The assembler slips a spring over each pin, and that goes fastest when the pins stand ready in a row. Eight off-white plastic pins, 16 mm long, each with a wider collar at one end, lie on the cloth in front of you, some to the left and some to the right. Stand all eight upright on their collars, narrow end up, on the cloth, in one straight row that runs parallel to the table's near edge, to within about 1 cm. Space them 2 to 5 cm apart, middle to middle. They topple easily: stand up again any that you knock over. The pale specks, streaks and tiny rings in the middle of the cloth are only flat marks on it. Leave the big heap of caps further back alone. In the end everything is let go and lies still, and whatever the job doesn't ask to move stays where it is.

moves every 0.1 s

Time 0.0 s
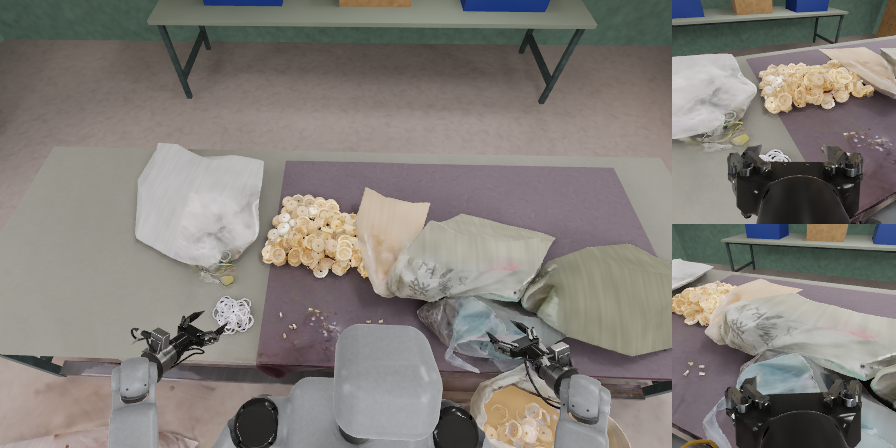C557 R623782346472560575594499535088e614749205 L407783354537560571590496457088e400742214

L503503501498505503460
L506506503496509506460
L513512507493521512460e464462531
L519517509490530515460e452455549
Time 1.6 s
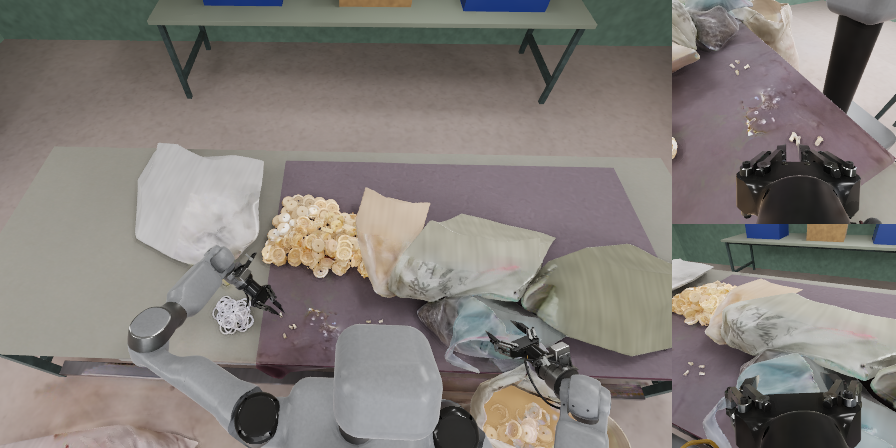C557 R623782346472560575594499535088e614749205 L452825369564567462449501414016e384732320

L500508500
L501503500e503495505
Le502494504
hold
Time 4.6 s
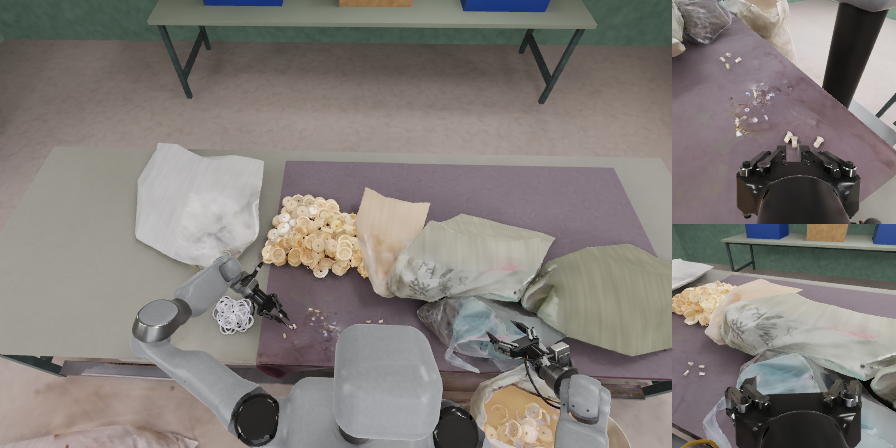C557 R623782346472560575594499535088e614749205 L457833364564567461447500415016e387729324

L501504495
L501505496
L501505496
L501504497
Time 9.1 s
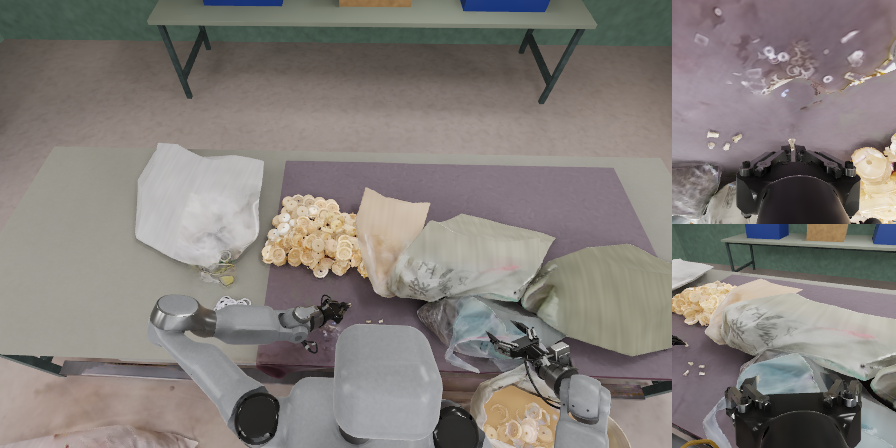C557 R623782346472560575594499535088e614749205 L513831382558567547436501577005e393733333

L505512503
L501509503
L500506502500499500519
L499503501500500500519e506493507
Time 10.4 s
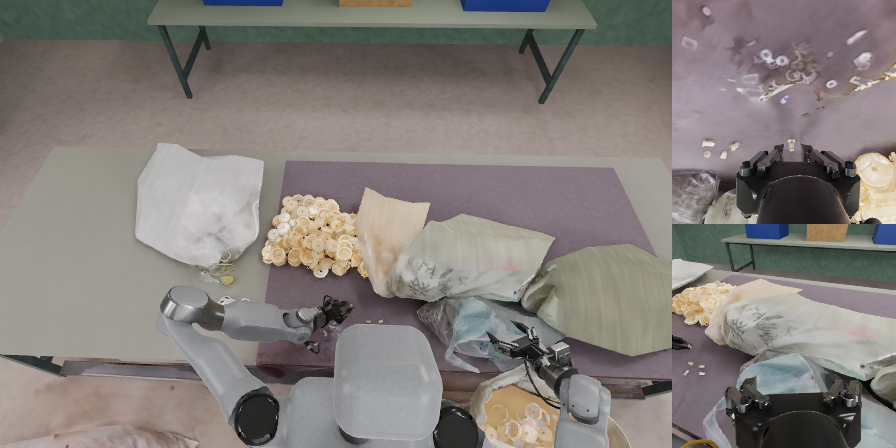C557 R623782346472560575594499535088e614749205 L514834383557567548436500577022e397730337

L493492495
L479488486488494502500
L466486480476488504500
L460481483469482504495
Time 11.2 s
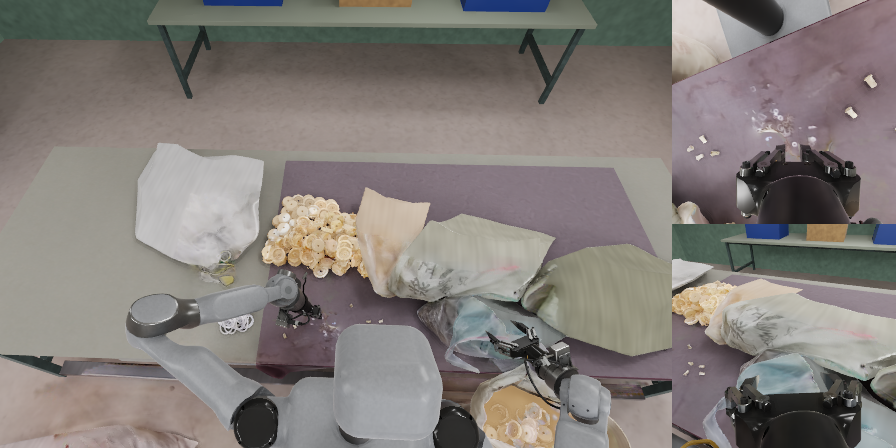C557 R623782346472560575594499535088e614749205 L482828367531595500408530525018e390715327

L440495487466474510500e512471507
L442498487465475512500
L446501488465476512500
L453506489468479512500
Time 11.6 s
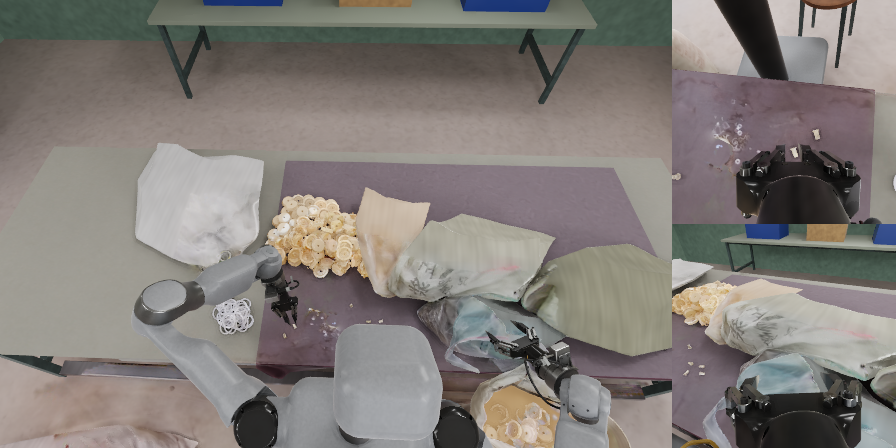C557 R623782346472560575594499535088e614749205 L460826360520590460403512479018e395710332

L463511488471481509500
L479513492484489505500
L490513497496496502500
L498506498
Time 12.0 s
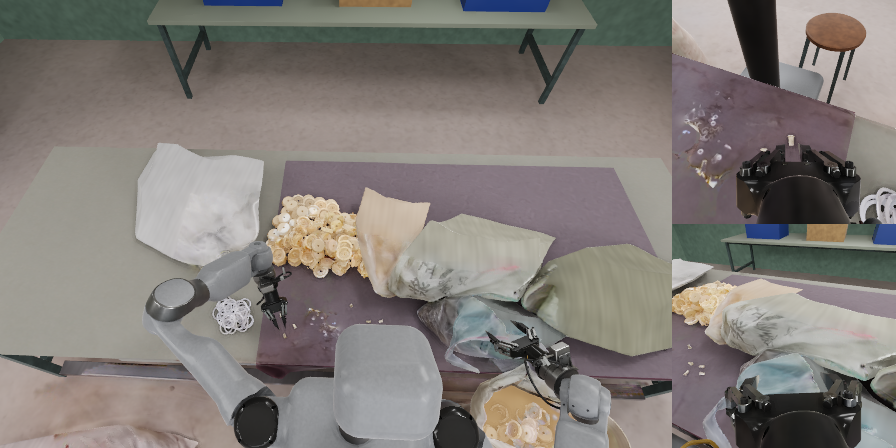C557 R623782346472560575594499535088e614749205 L452830357520582446406500465018e396718335

L500502499
hold
hold
L501503498
L502506496
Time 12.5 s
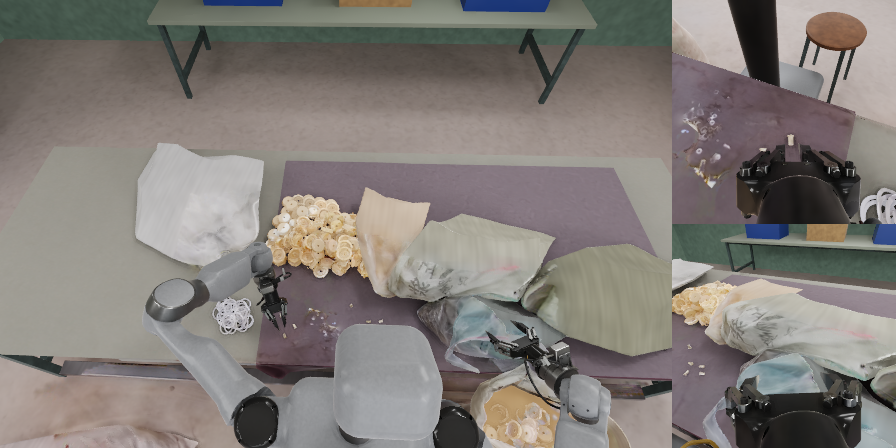C557 R623782346472560575594499535088e614749205 L452831357520582446406500465018e396718335

L503510493
L504512492
L504511493
L503508494
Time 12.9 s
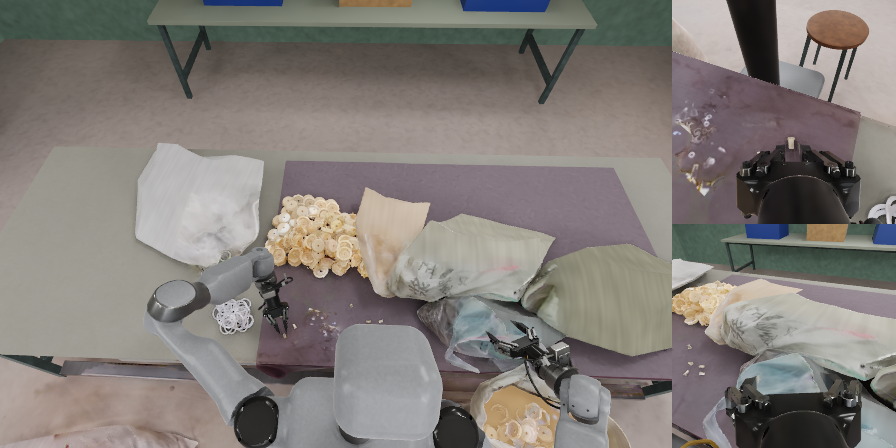C557 R623782346472560575594499535088e614749205 L453836355520582446406500465018e396720335

L502504497500501500488
L501501498500501499488
L501501499500500500492
hold
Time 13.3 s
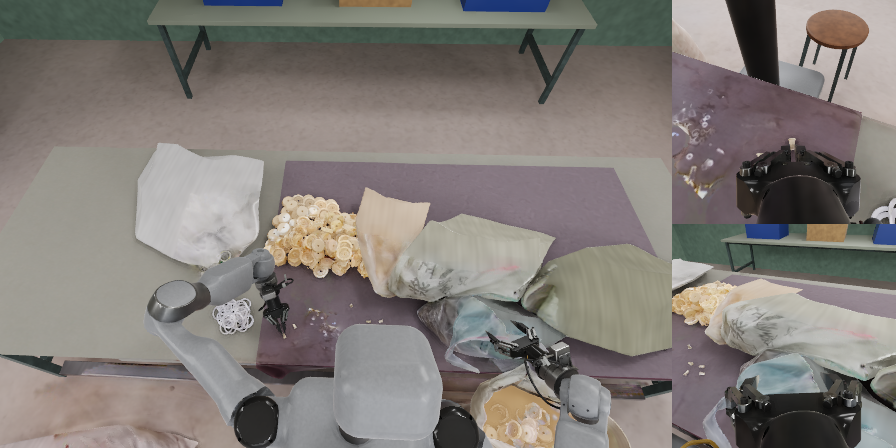C557 R623782346472560575594499535088e614749205 L453836354520582446406500465005e396721335

hold
hold
L500500500500500499506
L502494501
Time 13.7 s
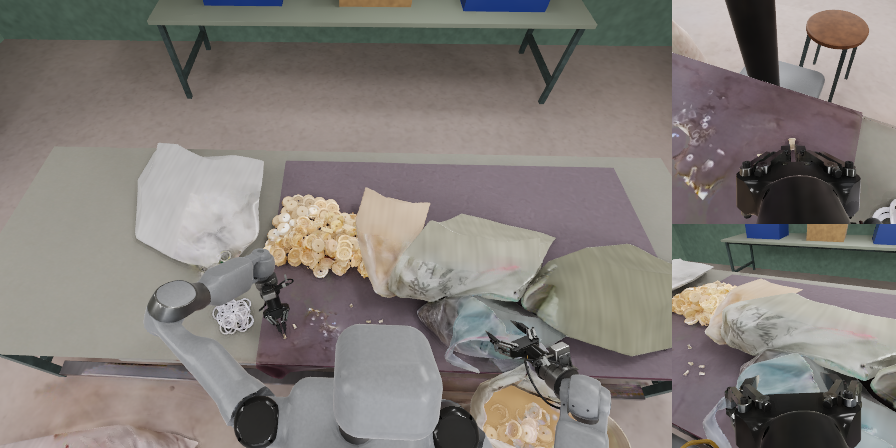C557 R623782346472560575594499535088e614749205 L453836354520582446406500465005e395721334

L503489504501500500500
L515484512516506493500
L527482519531512485500
L539481519538516483500
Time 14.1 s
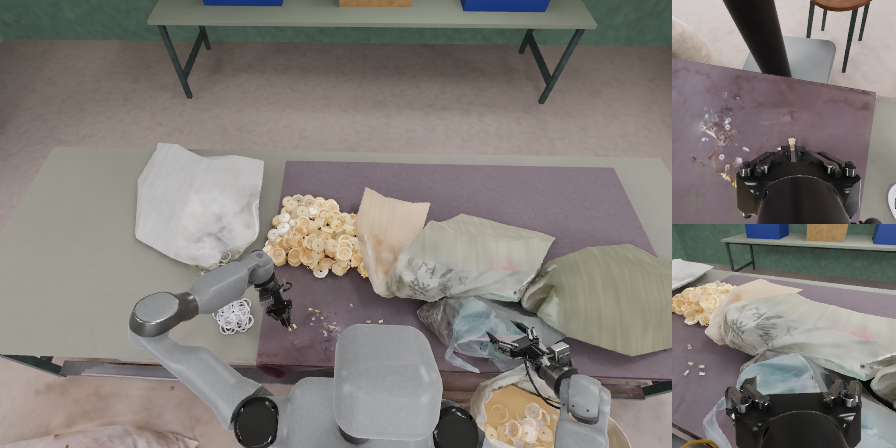C557 R623782346472560575594499535088e614749205 L460831361526591469404521479005e388720324

L544485517540517484500
L550490517540518487500
L551493517540517490500
L554495518541517493500
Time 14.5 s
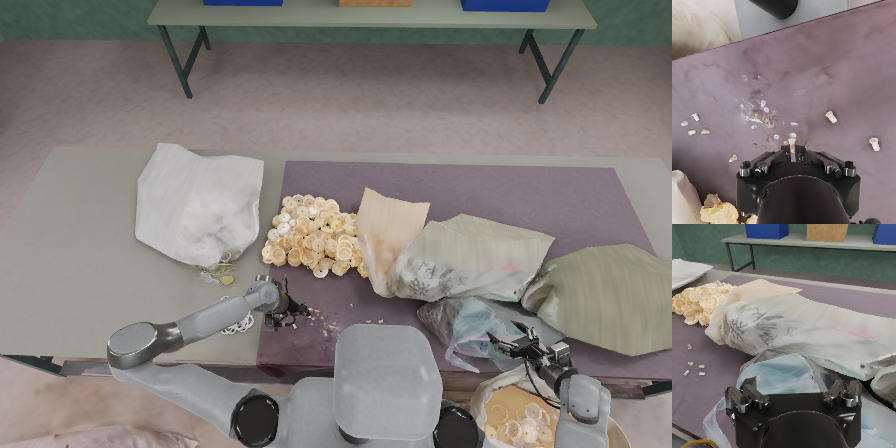C557 R623782346472560575594499535088e614749205 L478828373541589519410537522005e379727311

L552499516540516496500
L550504513541515499500
L546509510540514501500
L539515505534510502500e524520548
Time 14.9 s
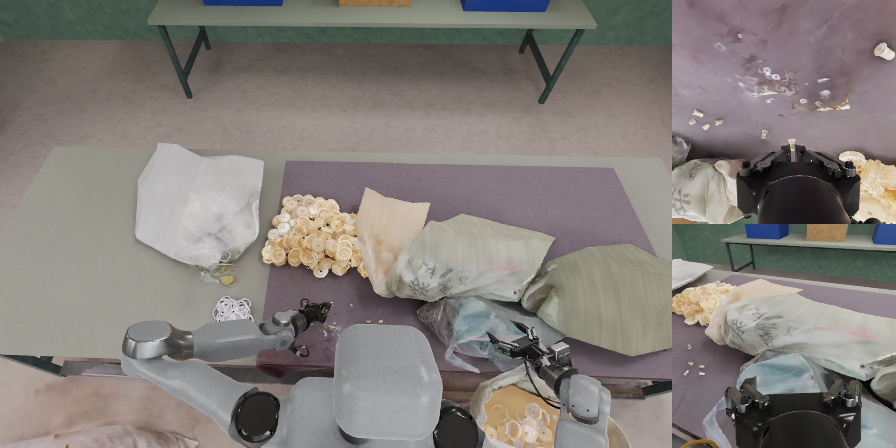C557 R623782346472560575594499535088e614749205 L496826382551566555418517555005e381733315

L532519506529507503500e534522557
L519523503515504504500
L510523502503501502500
L504513504e516498522
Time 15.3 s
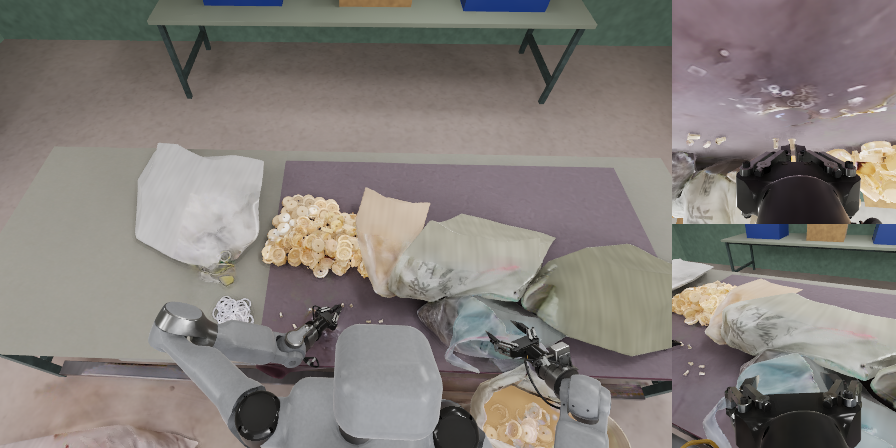C557 R623782346472560575594499535088e614749205 L506833383554550567422501562005e393740331

L501508503e516492521
L498506502501500502518
L496504501500500501518
L498502501500500500514e506493507
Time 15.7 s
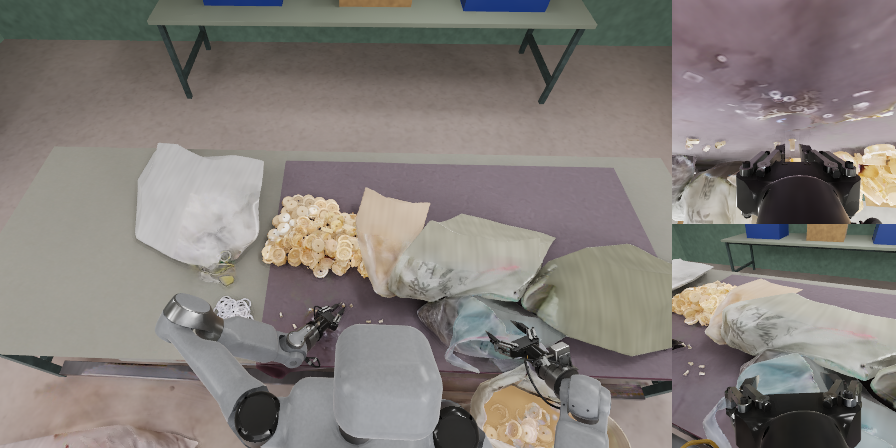C557 R623782346472560575594499535088e614749205 L507834384554550567422500562020e397738336

L497501501e506494507
L498502501
L497502501
hold
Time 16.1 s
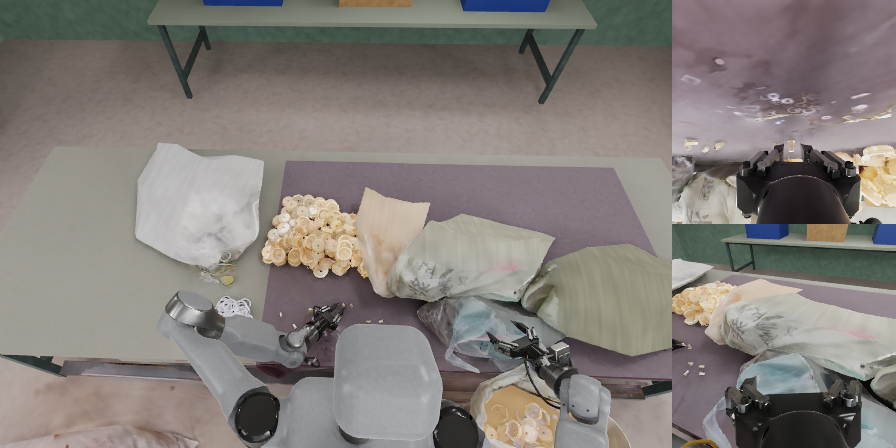C557 R623782346472560575594499535088e614749205 L506834384554550568422500562022e398737337

hold
hold
hold
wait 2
L500496499
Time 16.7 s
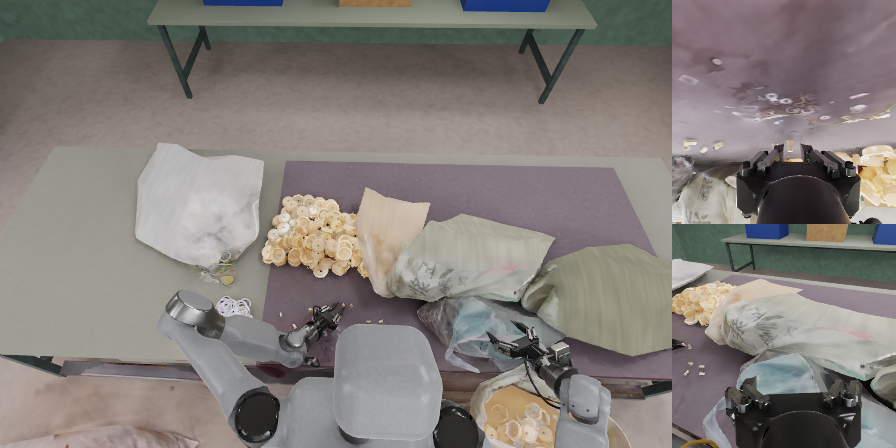C557 R623782346472560575594499535088e614749205 L506834384554550568422500562022e398736338

L500492498
L500483496500500501500
L501477495499501501500e497477499
L517476487494513508495e503458503
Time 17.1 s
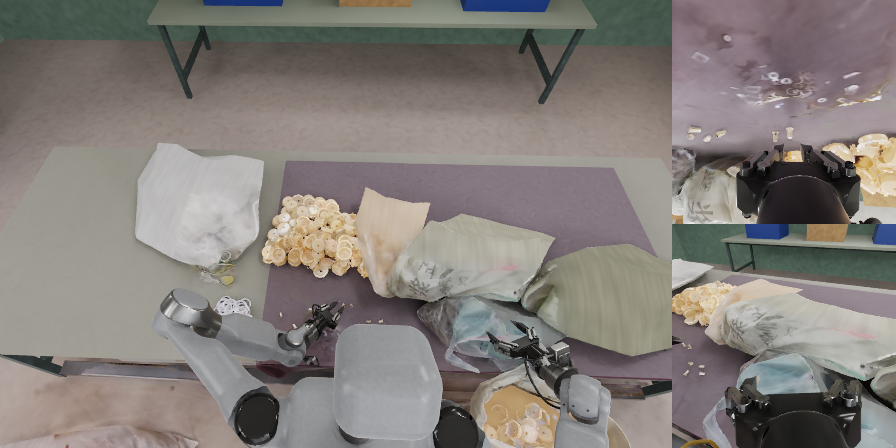C557 R623782346472560575594499535088e614749205 L507829382554554564424499565022e398730338

L531480480490525516495
L546479478491532515500
L554484475492534512500
L549495481494530508500
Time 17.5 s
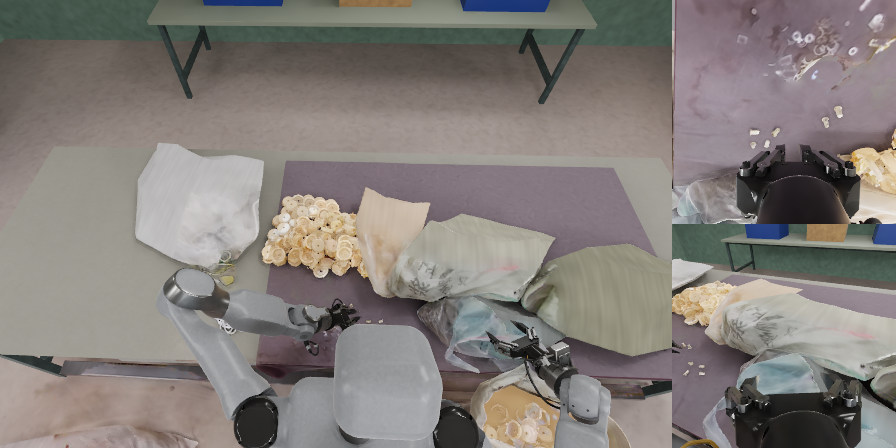C557 R623782346472560575594499535088e614749205 L524825369562573529459498591018e407712344

L543503487495527505500
L525509495497515503500
L512508504500504501500
L503506500
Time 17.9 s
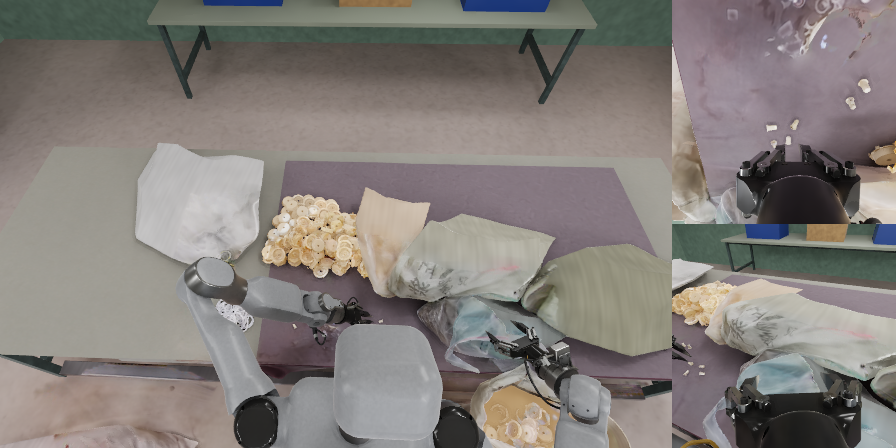C557 R623782346472560575594499535088e614749205 L533827367563576515477500597018e417710350

L502501500
hold
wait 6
L506505500
L512509501
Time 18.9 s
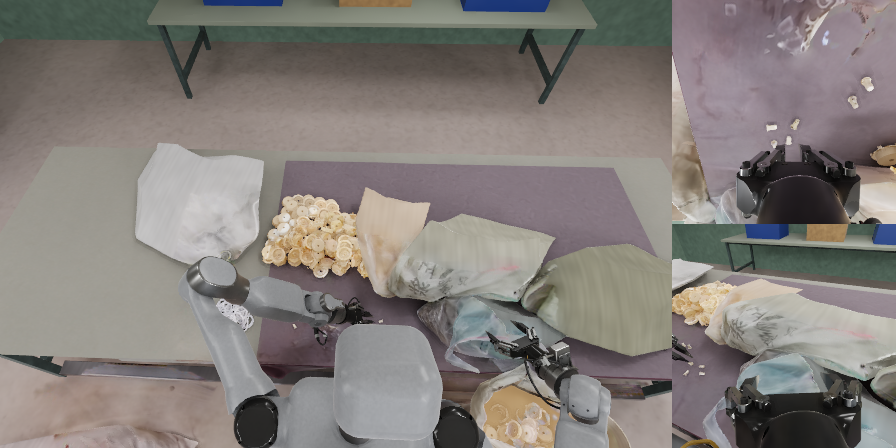C557 R623782346472560575594499535088e614749205 L535829367563576515477500597018e419712351

L516516502
L518521504500501500500
L514518503
L510512503
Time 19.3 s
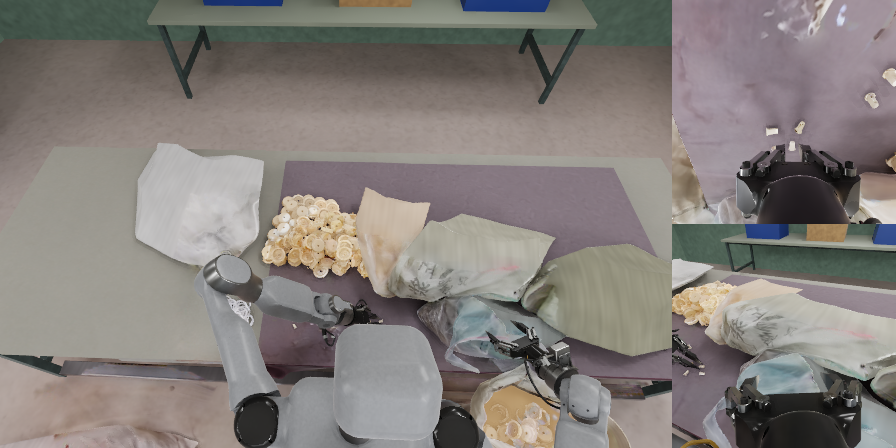C557 R623782346472560575594499535088e614749205 L541835368563576514478500598018e425717356

L505506502501499499488
L502502501500500499488
L499502499500500500492
L498501500
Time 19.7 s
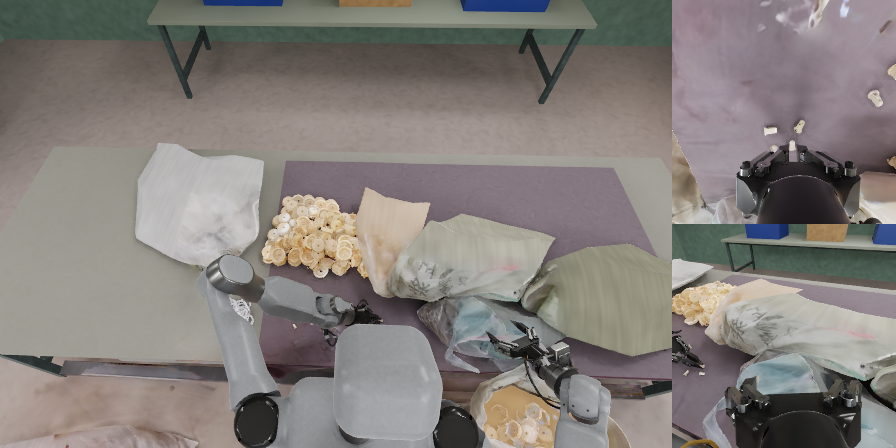C557 R623782346472560575594499535088e614749205 L542836368564575515478500597010e426718356

L498501499
L498501499
L499501500
L499501500
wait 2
L499501500500500501514
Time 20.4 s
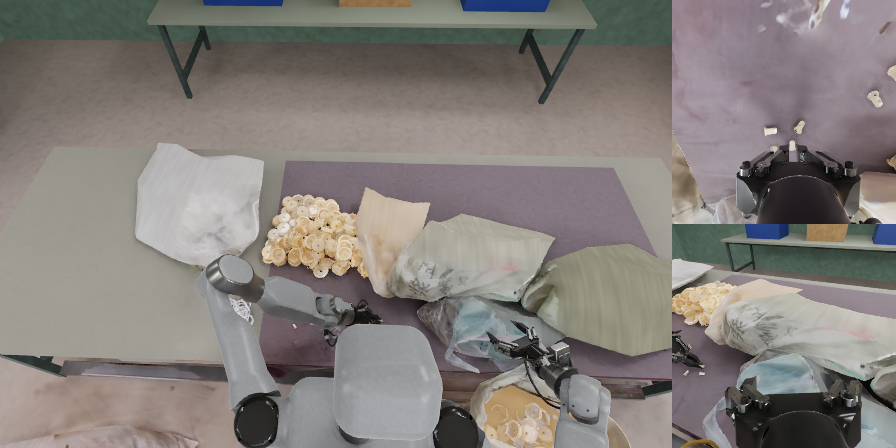C557 R623782346472560575594499535088e614749205 L542836368564575515478499597010e426718356

L499500500500500501506
L497500498
L496501496
L497501498499500500490
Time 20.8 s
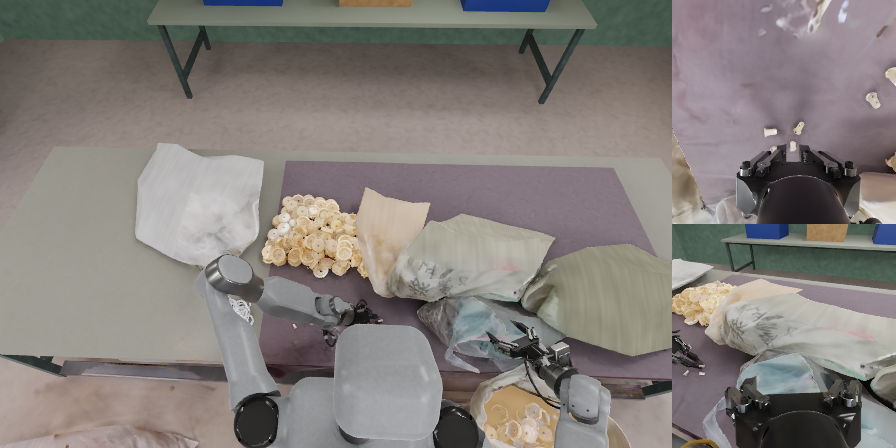C557 R623782346472560575594499535088e614749205 L541836368564576515478499597014e426718356

L498501499499500500490
L499500500500500500494
L499500502
hold
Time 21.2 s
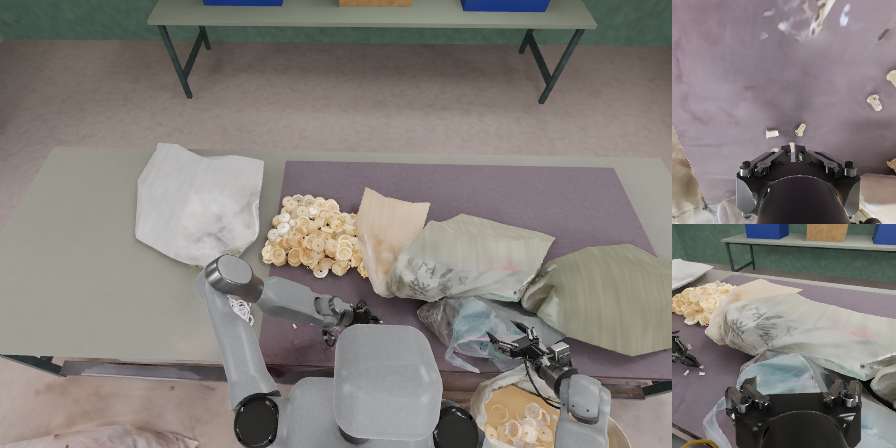C557 R623782346472560575594499535088e614749205 L541836367564576514478500598005e425717356

hold
L497494502499499500507
L495488502498498500500
L489483503485487495500
L485481504472476491500
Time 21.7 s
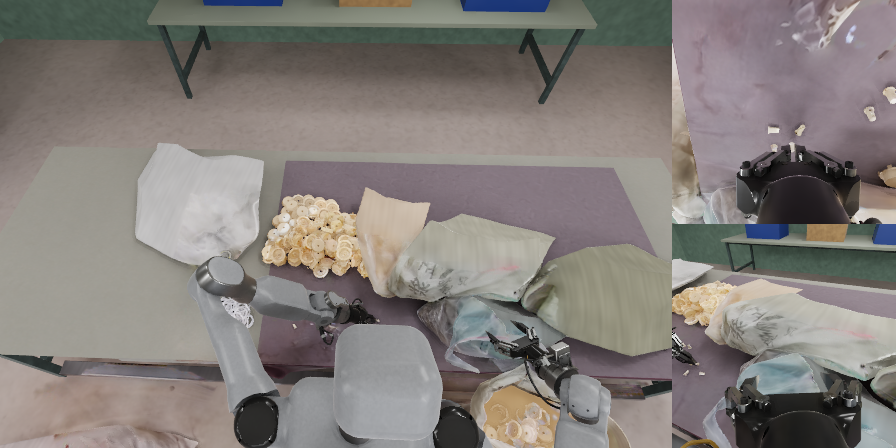C557 R623782346472560575594499535088e614749205 L536833367564576510465517592005e420716353

L482484511467471490500
L483487512466471491500
L480491513465471493500
L479492513465471494500
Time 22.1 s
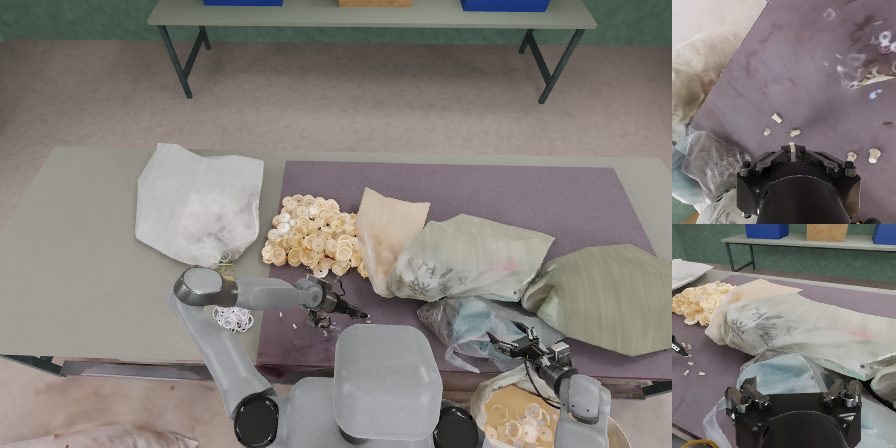C557 R623782346472560575594499535088e614749205 L528829370568573499437560549005e408720346

L477493515465472495500
L474495515464472496500
L473497517464472498500
L472499516464473500500
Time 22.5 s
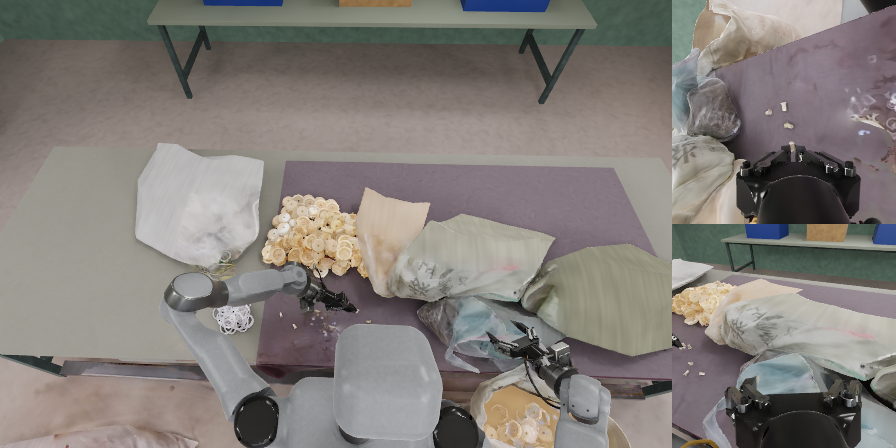C557 R623782346472560575594499535088e614749205 L518827374573568488431571483005e404721343

L472501515463474501500
L471502515463475502500
L473504514462476503500
L475506514462476504500
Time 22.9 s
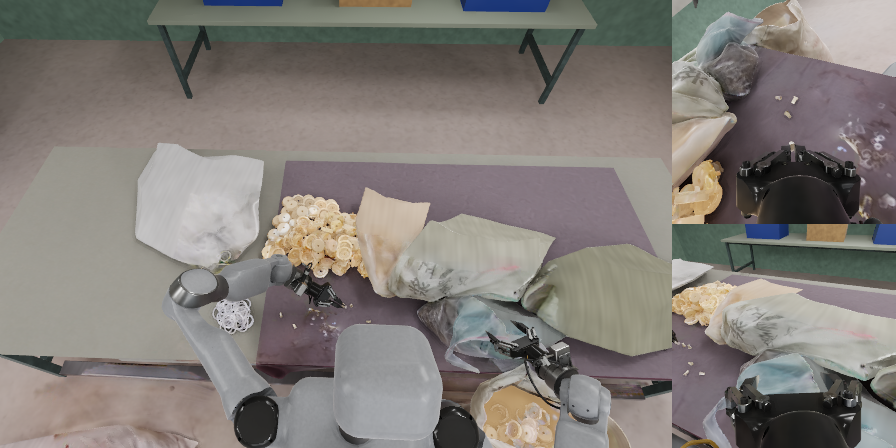C557 R623782346472560575594499535088e614749205 L508828378576561477446540426005e406721345

L475509513463477506500e503517504
L475512512463479507500e500525502
L484510511477486503500
L489513510492494501500
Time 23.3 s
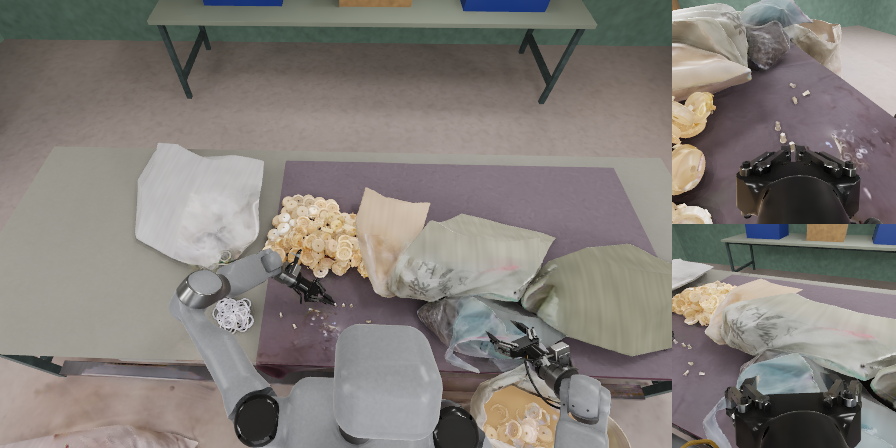C557 R623782346472560575594499535088e614749205 L499833382577557471465501407005e407727346

L496510505
L499506503
L502501502500500500518
L502500501500500500518
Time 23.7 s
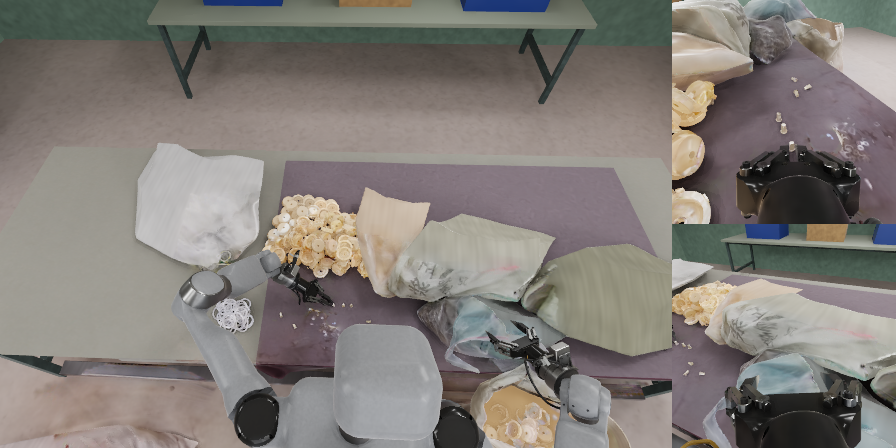C557 R623782346472560575594499535088e614749205 L498835382577557471465500406014e408729347

L502499501500500500514e498504498
L502499501e498504498
L502498502
L502498502
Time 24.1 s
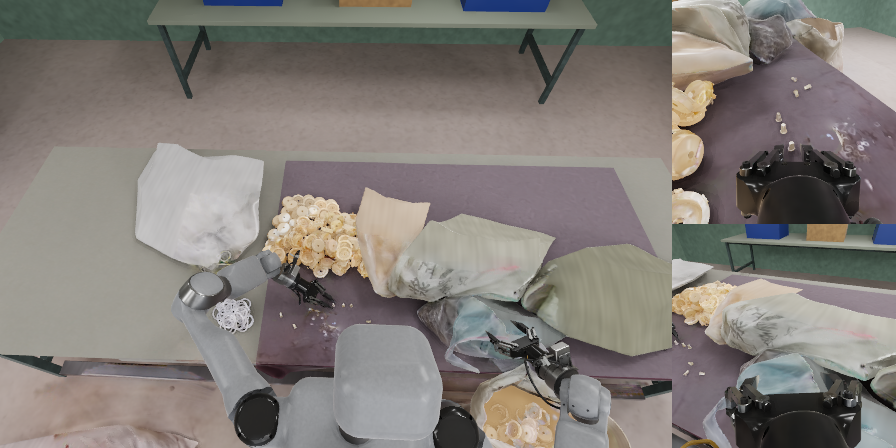C557 R623782346472560575594499535088e614749205 L498835382577557471465499406022e407730346

L502498502
L501498501
hold
hold
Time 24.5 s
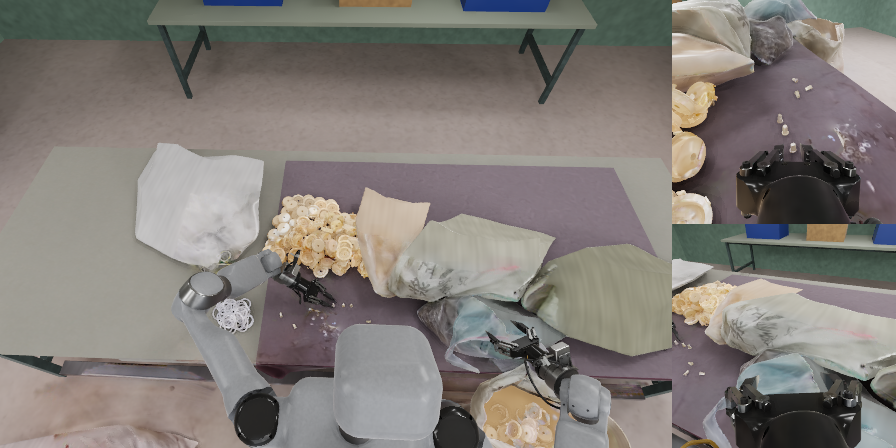C557 R623782346472560575594499535088e614749205 L499835383577557472466500406022e407730346

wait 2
L495496500501500500500
L491492501
L481488499519497499500
L474486495536495498500
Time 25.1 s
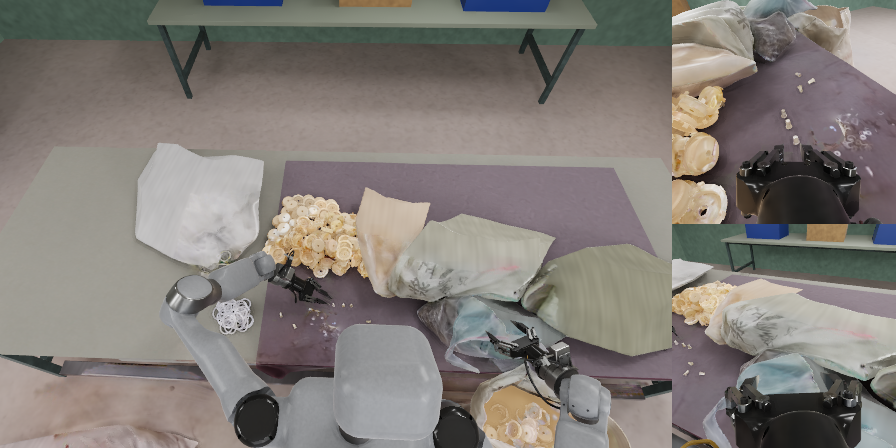C557 R623782346472560575594499535088e614749205 L492833385578561486468519407022e399726338

L465483478541499501495e436485417
L464484471542504506495e444498407
L457484471526516514500e467492435
L451485467508526522500e488483469
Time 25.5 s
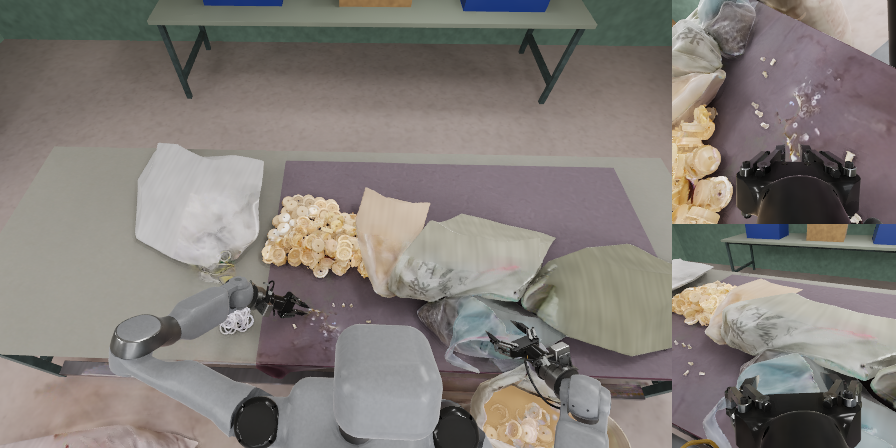C557 R623782346472560575594499535088e614749205 L473829374568573502449549429018e383721315

L460488482489530522500
L471495488475529520500
L477502497471526517500
L478509497469522514500e552536570
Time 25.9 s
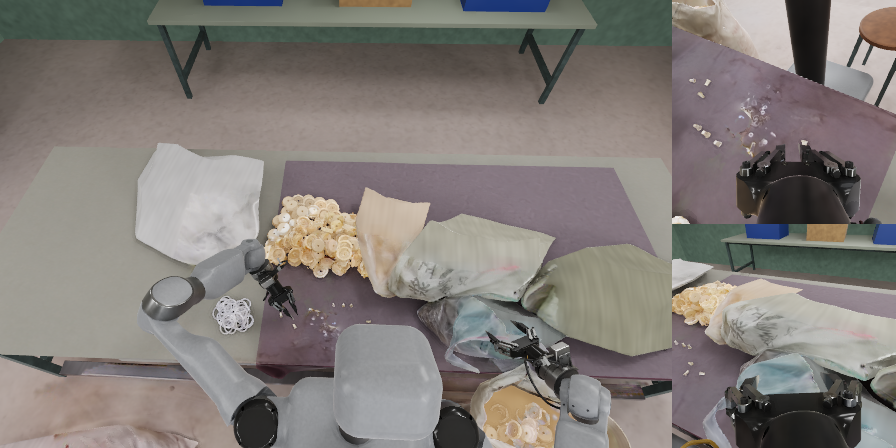C557 R623782346472560575594499535088e614749205 L462827367538580454415510448018e397714335

L485516497481512508500e525546534
L497515497491504501500e506536511
L502509499
L501503500
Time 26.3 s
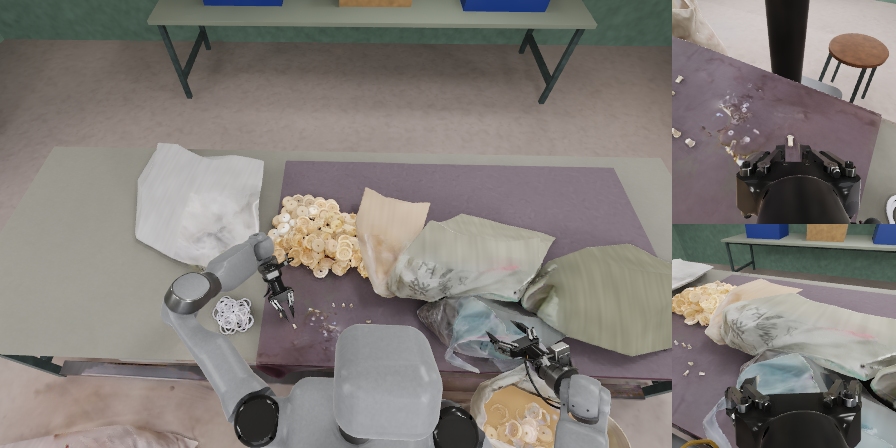C557 R623782346472560575594499535088e614749205 L459831366531575441412500453018e402725342

hold
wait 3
L502502499
L503504497
L504508494
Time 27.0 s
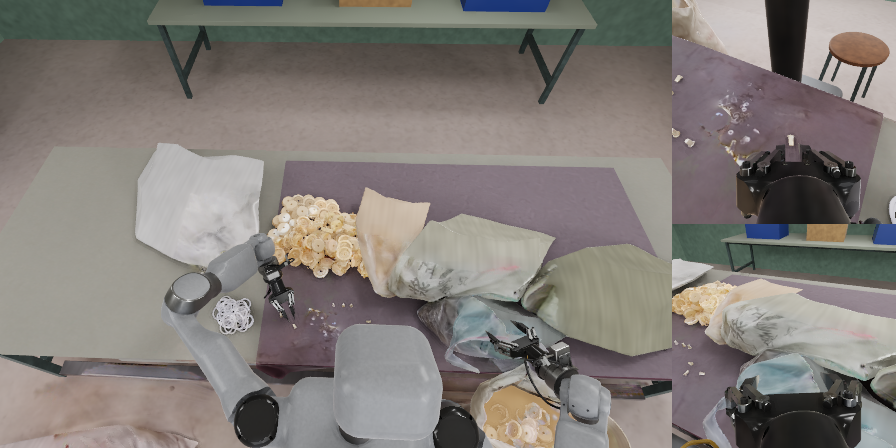C557 R623782346472560575594499535088e614749205 L460832366531575442411500454018e402726342

L505512492
L505510492
L504507493
L502504496500500500488
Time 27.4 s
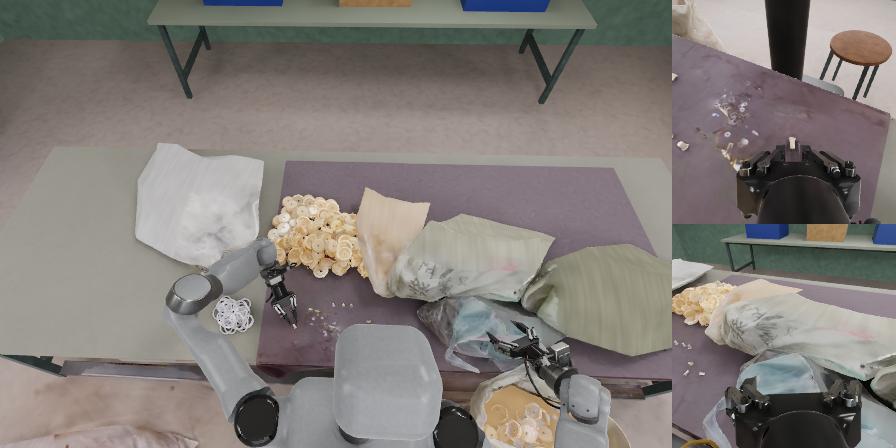C557 R623782346472560575594499535088e614749205 L461836363531575442411501454016e403727342

L501502497500500500488
L500501498500500500492e502496502
Le502495502
hold
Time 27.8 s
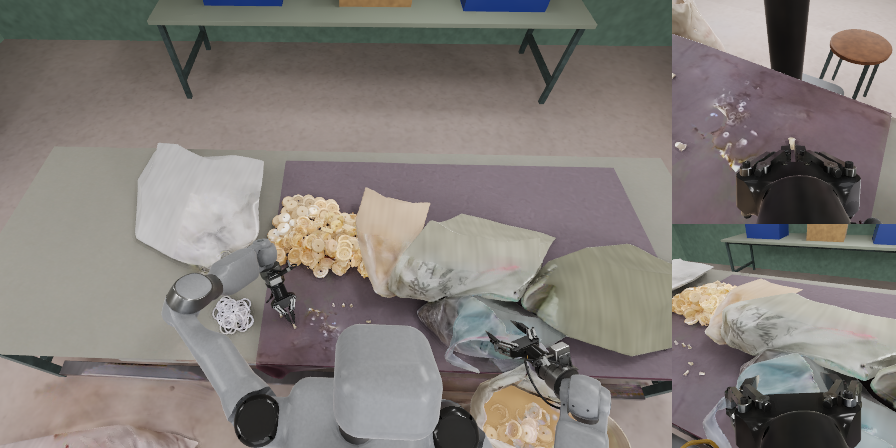C557 R623782346472560575594499535088e614749205 L461836363531575442411501454005e403726343

hold
L501500499500500500506
L500500500
hold
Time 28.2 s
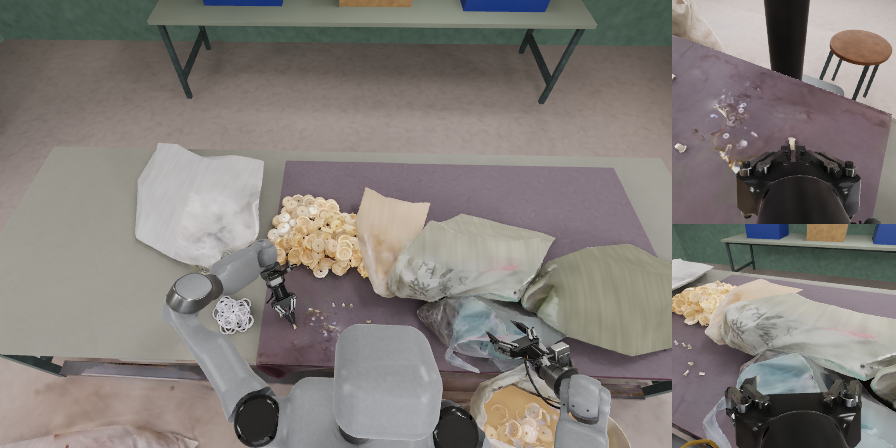C557 R623782346472560575594499535088e614749205 L462836363531575442411501454005e403726343

hold
hold
hold
L501493502501499499500
L502487504503499499500
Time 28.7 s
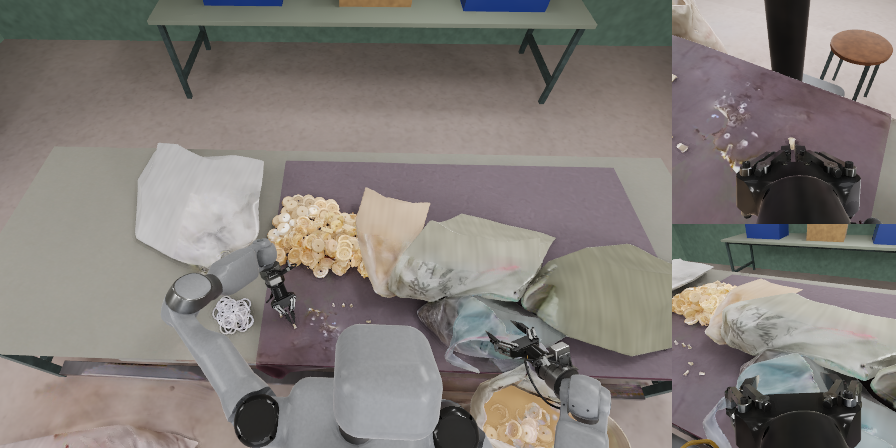C557 R623782346472560575594499535088e614749205 L462835363531576443412501453005e400725339

L507485508519494492500
L513485511534489485500
L515484505539495479500
L522486502541503478500
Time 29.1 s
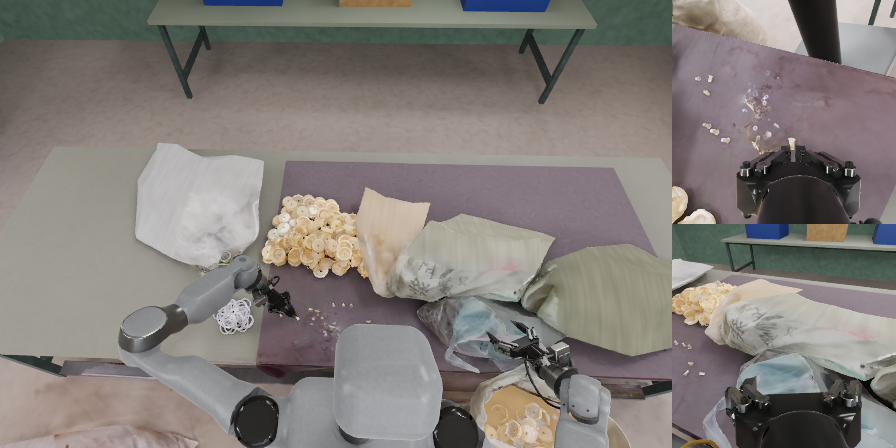C557 R623782346472560575594499535088e614749205 L465831370553583485421543457005e382724316

L522489503542511482500
L520492503543517486500e485512450
L523493507545522490500
L523495507548524493500e496504481
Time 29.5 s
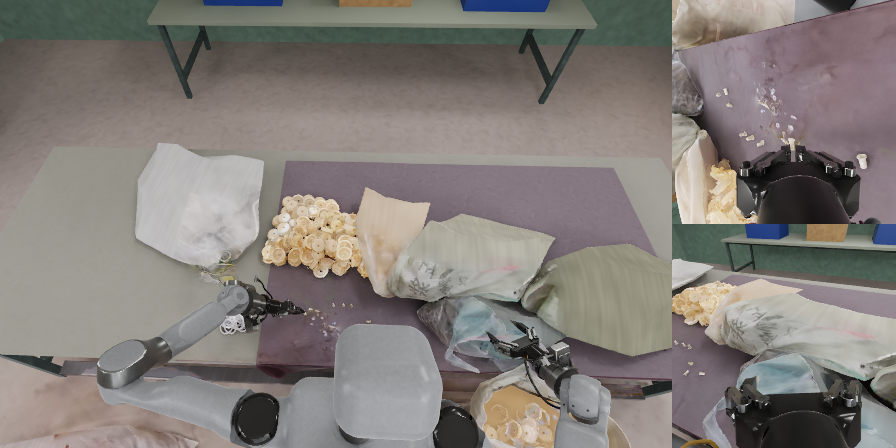C557 R623782346472560575594499535088e614749205 L471829374567573513426568497005e375729299

L527496508549527497500
L528499505548529501500
L527502506543529506500
L524505509538527509500e508498532
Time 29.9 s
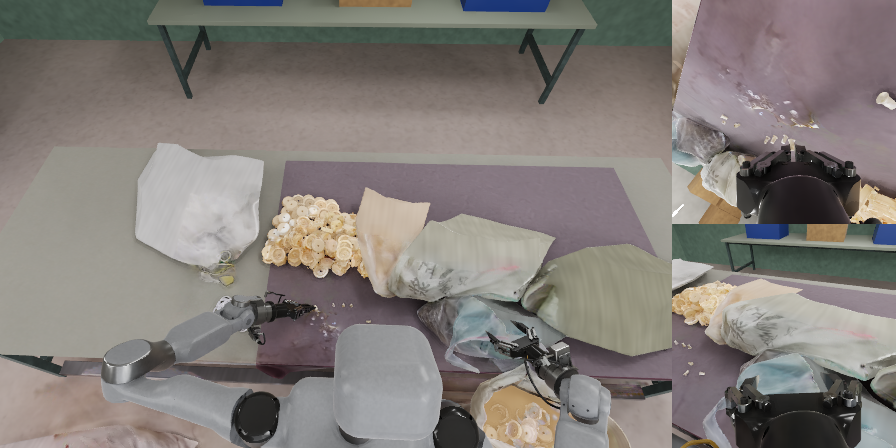C557 R623782346472560575594499535088e614749205 L483827379577556530443540572005e376731302

L521506513534529512500e512494540
L518510512532532516500
L513511513520521511500
L510513509509510505500
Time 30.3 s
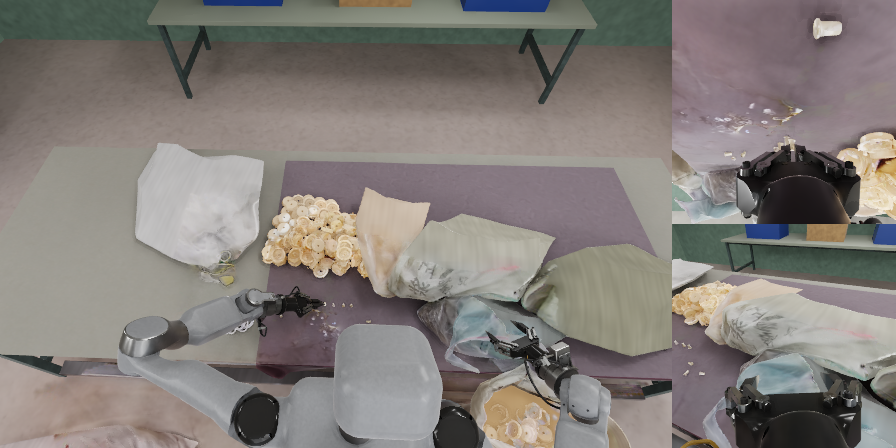C557 R623782346472560575594499535088e614749205 L490831383579557523471502596005e382729316

L504513504503504502500
L501510502e506497513
L499506501500500500518e505494509
L499502501500500500518
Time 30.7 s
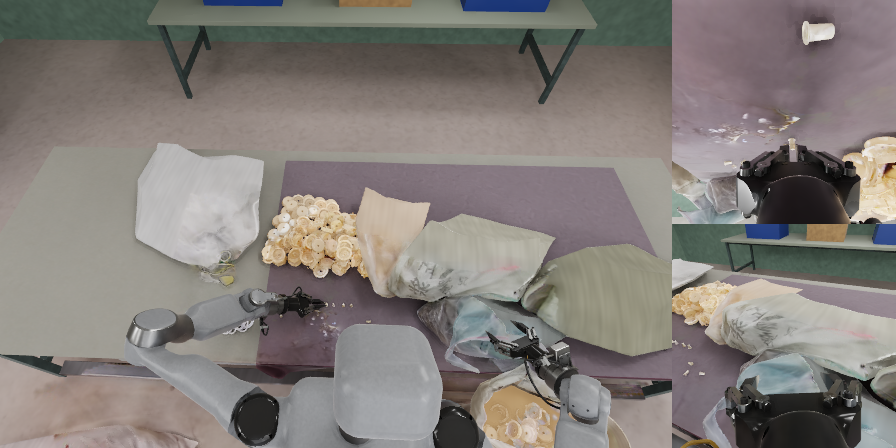C557 R623782346472560575594499535088e614749205 L491834384579558522473500596014e384729320

L499501501500500500514
hold
hold
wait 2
L498495498
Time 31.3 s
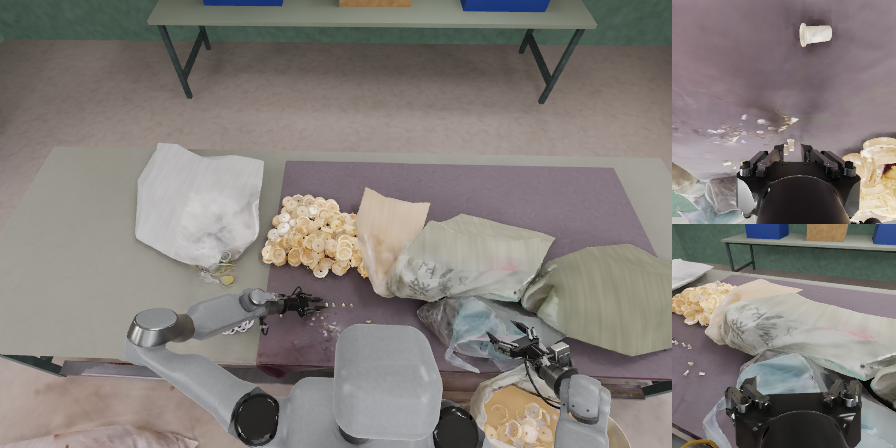C557 R623782346472560575594499535088e614749205 L491834384579558522473500596022e384728321

L496491497
L506484492505511511500
L517480487510522521500
L534474488512531522495
